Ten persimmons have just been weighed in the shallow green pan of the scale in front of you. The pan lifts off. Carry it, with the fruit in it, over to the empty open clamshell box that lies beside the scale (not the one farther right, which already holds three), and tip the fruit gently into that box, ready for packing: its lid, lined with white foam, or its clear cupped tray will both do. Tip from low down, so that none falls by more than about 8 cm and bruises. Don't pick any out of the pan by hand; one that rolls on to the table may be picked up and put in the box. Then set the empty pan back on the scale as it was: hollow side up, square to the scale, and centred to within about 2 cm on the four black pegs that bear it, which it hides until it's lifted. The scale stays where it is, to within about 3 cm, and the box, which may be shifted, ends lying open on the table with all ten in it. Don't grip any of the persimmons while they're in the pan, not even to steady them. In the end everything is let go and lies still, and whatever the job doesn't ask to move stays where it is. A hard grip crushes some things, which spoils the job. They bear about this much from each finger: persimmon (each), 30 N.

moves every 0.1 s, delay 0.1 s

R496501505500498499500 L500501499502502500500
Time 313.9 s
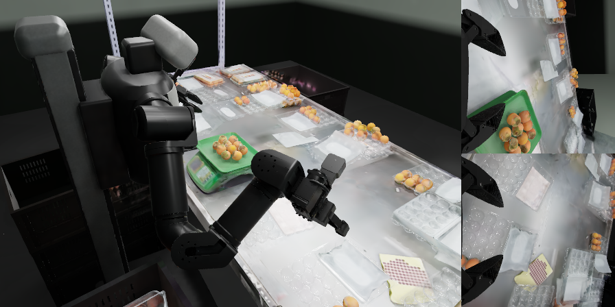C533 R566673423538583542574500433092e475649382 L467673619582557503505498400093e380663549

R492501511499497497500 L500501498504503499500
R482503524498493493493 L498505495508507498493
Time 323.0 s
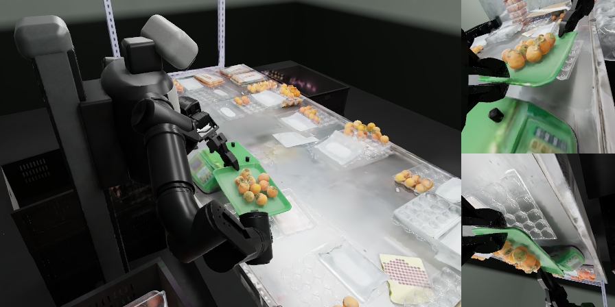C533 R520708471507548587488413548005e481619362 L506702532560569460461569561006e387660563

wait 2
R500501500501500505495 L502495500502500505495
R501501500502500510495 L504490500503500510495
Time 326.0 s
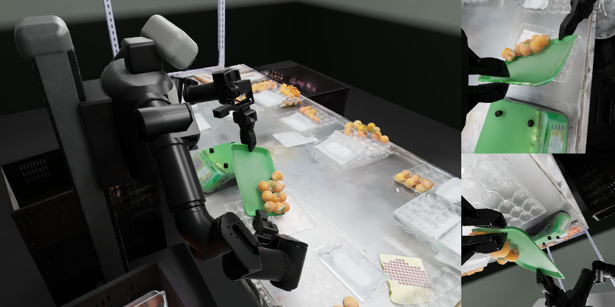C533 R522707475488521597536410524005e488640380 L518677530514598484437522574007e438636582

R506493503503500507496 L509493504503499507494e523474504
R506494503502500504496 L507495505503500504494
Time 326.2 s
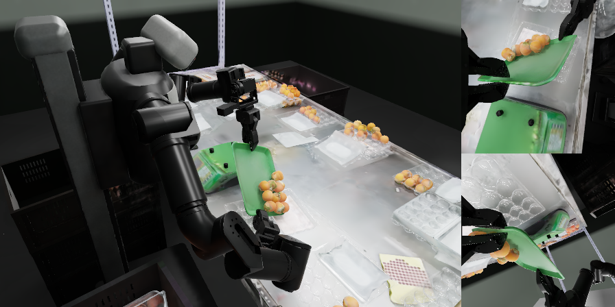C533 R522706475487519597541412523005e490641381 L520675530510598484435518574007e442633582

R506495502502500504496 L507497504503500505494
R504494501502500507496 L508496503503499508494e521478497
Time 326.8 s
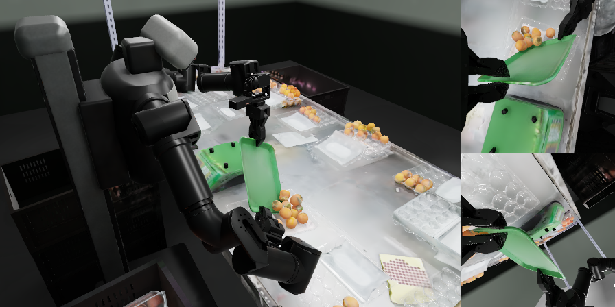C533 R524703477484514598551417520005e495642387 L524670530498599488433507574007e453622580

R501495504502500504496 L504496505503500504494e511477500
R498494506503500505496 L502494507504500506494e513471500
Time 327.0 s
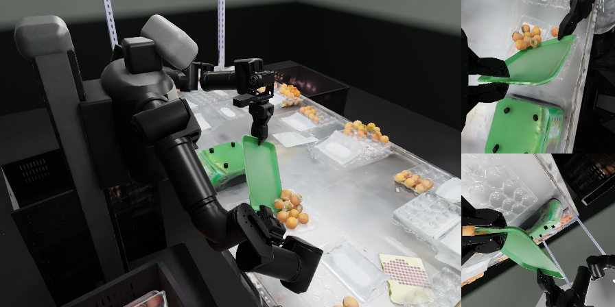C533 R524702477483513598553418520005e497642389 L525669530495599489433505574007e456618579

R495491510504501505496 L502489510506500506494
R492490511504501505496 L500488511506500506494
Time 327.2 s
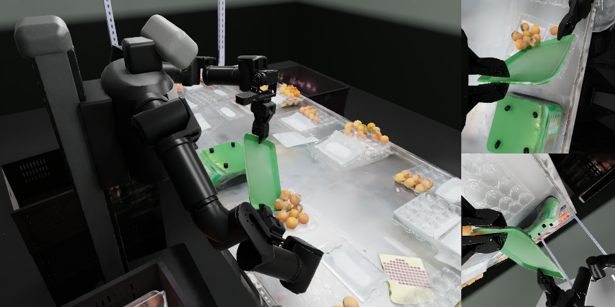C533 R523701479483509598556419517005e496643389 L526666531491599492433500574007e459613579

R490489510504501505496 L497488511504500505494
R489489511503501505496e500494492 L495489512504500504494
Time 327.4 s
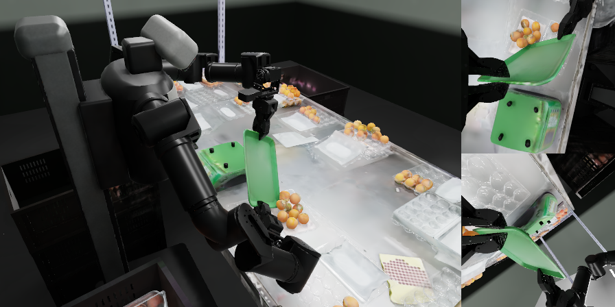C533 R522699481484506598559421515005e496643388 L525663532488599494434496575007e460609578

R489488511502500504496e500491490 L494490513503500504494e501475505
R488488510502499503496 L494490513503500504494e500477505
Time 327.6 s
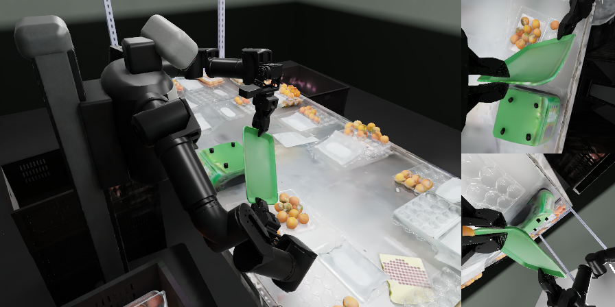C533 R520697483484505599562423514005e495641387 L524660534485599496434493575007e461604579

R489487510 L494491514503500503494
R488488510502500502496 L492492514502500502494
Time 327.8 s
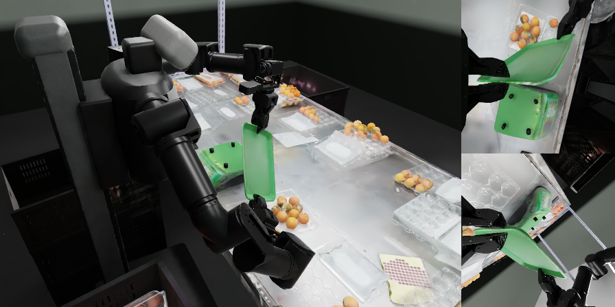C533 R518694485484504599563423513005e495640385 L523657536483599497434491575007e460600580

R487487510 L490492514
R486487510 L490492514502500501494e492481510
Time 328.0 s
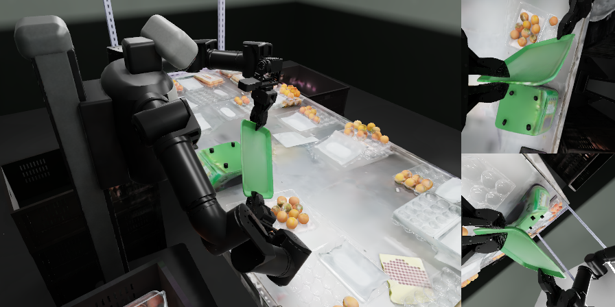C533 R515692488484503599563424512005e494639383 L521654538482598497434490575007e459597582

R491491505 L494496510e496485505
R496496502 L498501507
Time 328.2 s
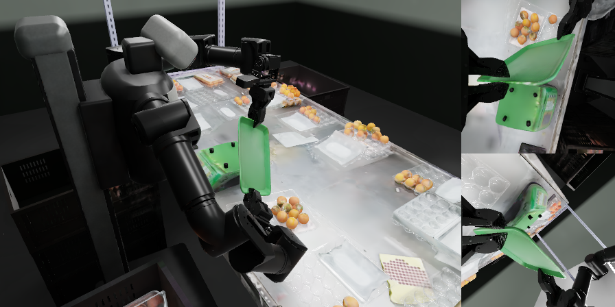C533 R514691489484502599563424512005e493638382 L520653539482598498434490575007e458595583

R498498500 L499504505
R498498500 L499503505
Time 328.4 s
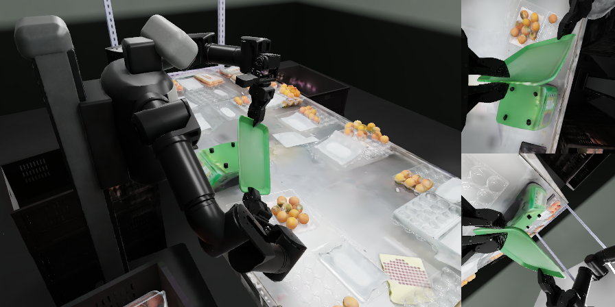C533 R514691488484502599563424512005e493638382 L520653539482598498434490575007e458594583

R499498500 L500503505
R499498500 L500503505
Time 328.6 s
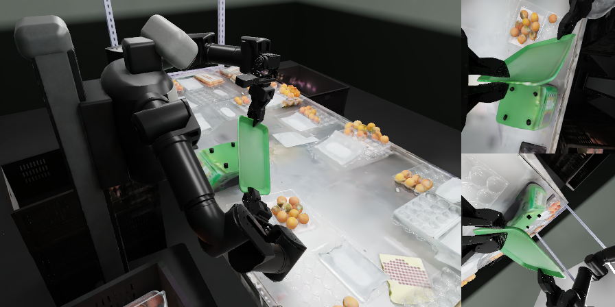C533 R514691488484502599563424512005e493638382 L519653539482598498434489575007e458594583

L500503505
L500502504
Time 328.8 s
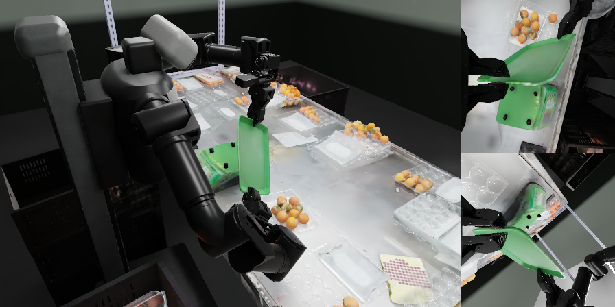C533 R514690489484502599563424512005e493638382 L520653539482598498435489575006e458594583

L500502503
L500501502
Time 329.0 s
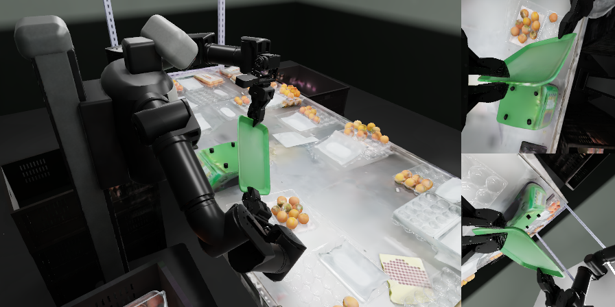C533 R514690489484502599563424512005e493638381 L520654539482598499434489575006e458595583

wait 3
R499500501499500499495 L496501503499500499495
R497499502498500498495 L493501504499500497495
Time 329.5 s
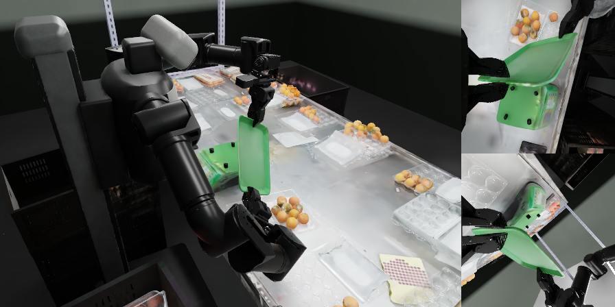C533 R513690489484502599563423512005e493638381 L519654540482598498434489575006e457595584

R494498505497499493495 L485502508497499493495
R492498507495499489495 L478503512495499489495e458487533
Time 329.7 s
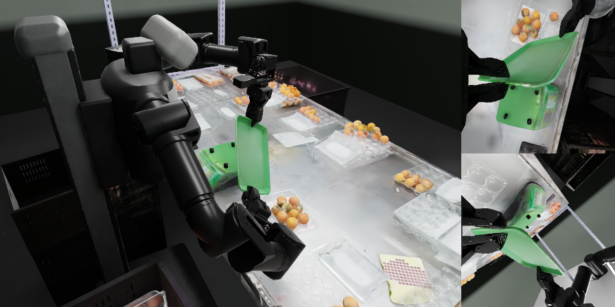C533 R513690490484505599560421514005e493636379 L517655542487599497433493574006e452594589

R489496511494499487495 L471505517494499487495e444488538
R486495514494499486495 L467505521494500486495
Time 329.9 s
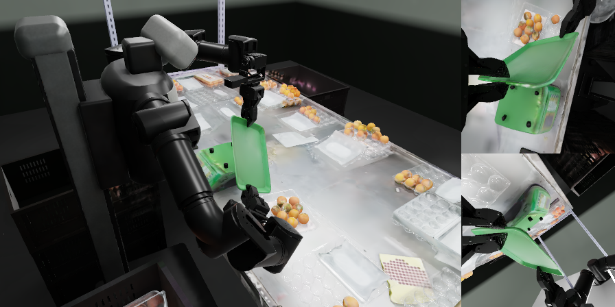C533 R511689492485511598552416517005e492632376 L512656546497600492432503574006e441593596

R486497516493498485495 L467510522493500485495
R487498517493498485495 L468512523493499485495
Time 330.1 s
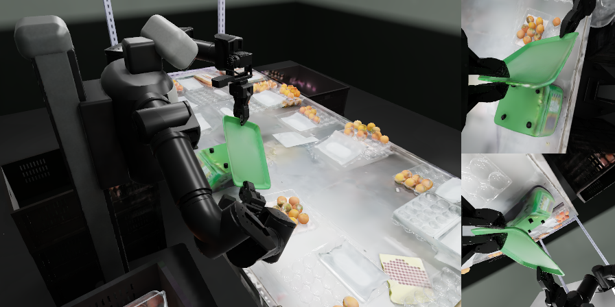C533 R508688496485519597540411523005e492628373 L504659552511598486434517573006e423594603

R488498519493498484495 L469514524493499485495
R488499520493499484495 L471516525493499485495
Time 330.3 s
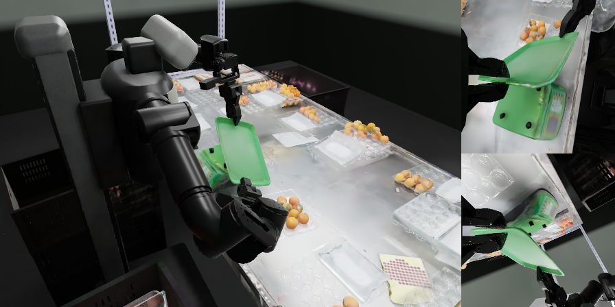C533 R507688499487524596532409527005e492627372 L500661556519597483435526572006e412596605

R489500521494499485495 L473518525493499485495
R490501522494499485495 L474520526492498486495
